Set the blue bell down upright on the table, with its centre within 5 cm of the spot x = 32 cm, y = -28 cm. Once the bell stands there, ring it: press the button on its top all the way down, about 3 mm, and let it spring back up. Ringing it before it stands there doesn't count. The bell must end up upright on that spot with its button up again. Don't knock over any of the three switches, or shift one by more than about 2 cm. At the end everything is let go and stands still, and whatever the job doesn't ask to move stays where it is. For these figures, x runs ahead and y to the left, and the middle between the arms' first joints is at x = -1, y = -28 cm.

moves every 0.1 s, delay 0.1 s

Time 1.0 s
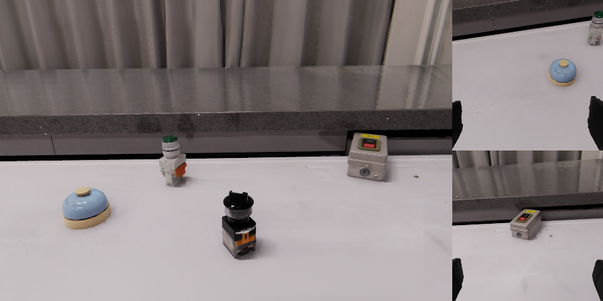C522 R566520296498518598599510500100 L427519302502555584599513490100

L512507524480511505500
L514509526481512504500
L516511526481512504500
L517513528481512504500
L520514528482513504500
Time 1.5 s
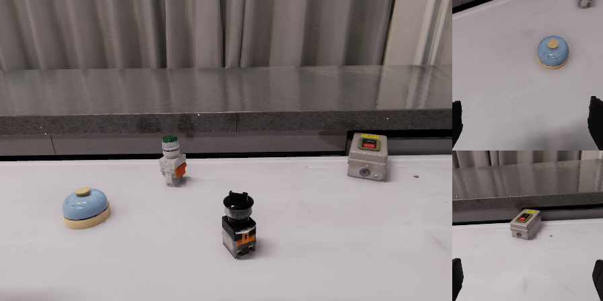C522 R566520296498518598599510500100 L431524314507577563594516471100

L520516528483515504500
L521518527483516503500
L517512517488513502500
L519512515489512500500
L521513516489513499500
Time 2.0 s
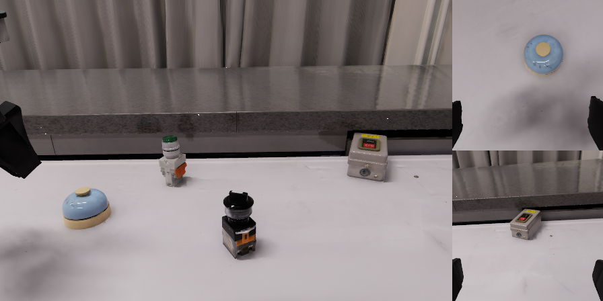C522 R566520296498518598599510500100 L437532328510589544586514452100

L521511514489512498500
L520510511491511498500
L519507507492510497500
L518504504493509497500
L517501501494508497500
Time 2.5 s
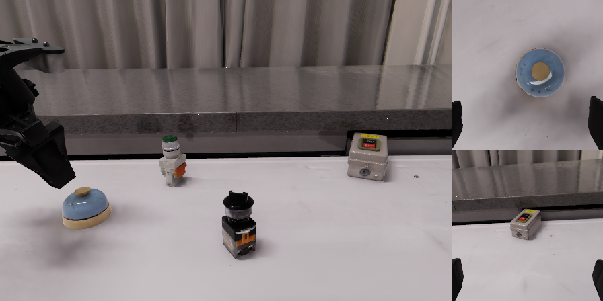C522 R566520296498518598599510500100 L441541337514594531578509439100

L516498499494507497500
L514495496495506496500
L513492494496505496500
L513491494496504496500
L513491494496504496500
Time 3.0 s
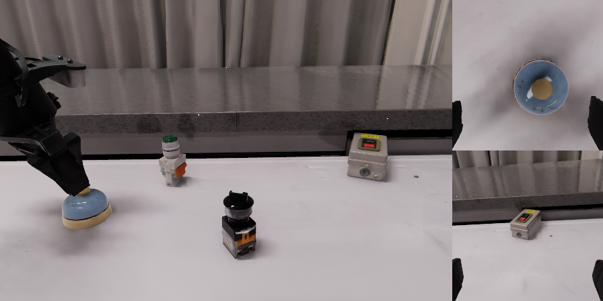C522 R566520296498518598599510500100 L444546341515595526574506433100

L513491494496504496500
L513490492496504496500
L512488490497503496500
L511486489497503496500
L510484489498502496500
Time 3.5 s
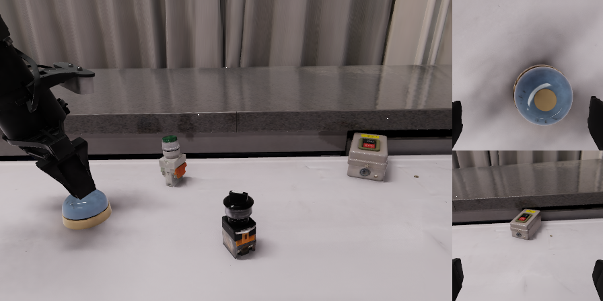C522 R566520296498518598599510500100 L445548343516596524572505431100

L510484489498502496500
L510484488498502496500
L510484488498501496500
L508485490498501496500
L506490492498501497500
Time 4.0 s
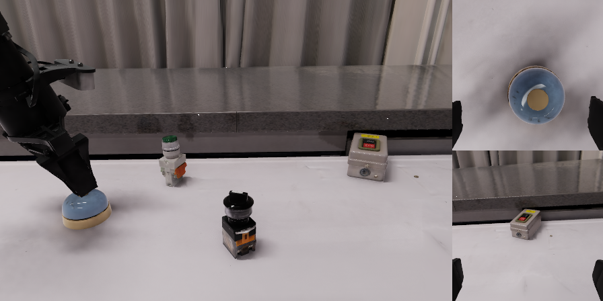C522 R566520296498518598599510500100 L446546342518596523571503430100

L503495495
L501498498
hold
hold
hold
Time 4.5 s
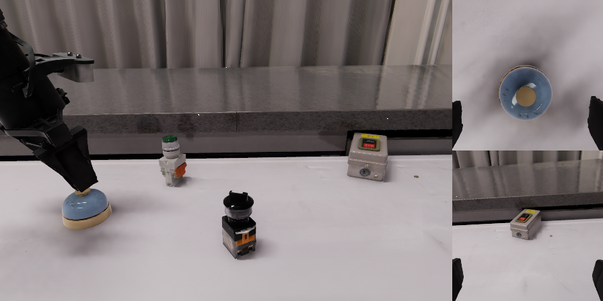C522 R566520296498518598599510500100 L447544340520596521571501429100

L501506501
L502512502
L503522504
L503530503
L503530501
L502527499
L501523499
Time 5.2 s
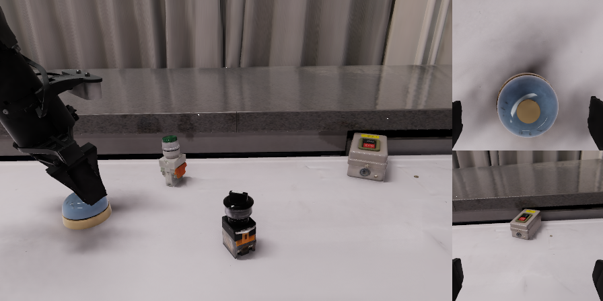C522 R566520296498518598599510500100 L449551342521595522571501429100

L500521498
L500519497
L500517497
L499514497
L499514496
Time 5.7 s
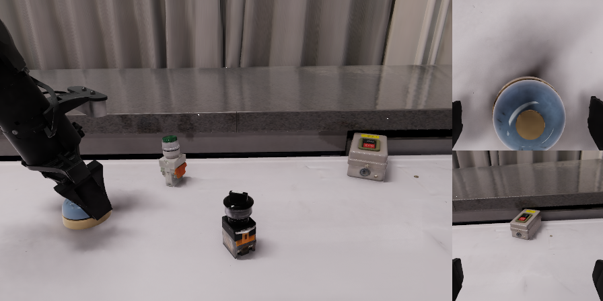C522 R566520296498518598599510500100 L449556343521595522571501429100

L499515496
L499515496
L499512496
L499509496
L499508495
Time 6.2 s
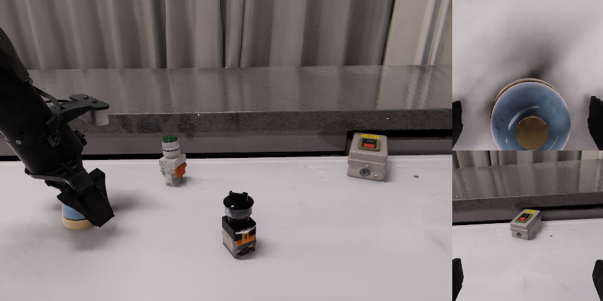C522 R566520296498518598599510500100 L449559343521595523571501429100

L499508495
L499508495
L499507495
L499505496
L500503498
L500502499
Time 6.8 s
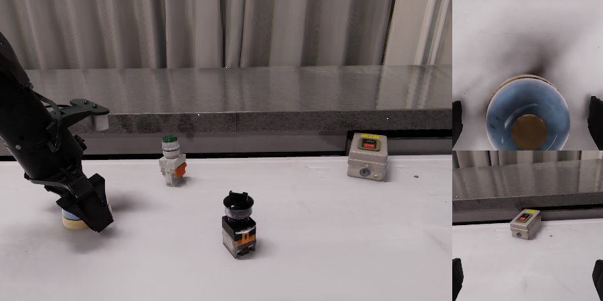C522 R566520296498518598599511500100 L449560342521595522571501429100

hold
hold
hold
L500500500500500501460
L500500500500500501460
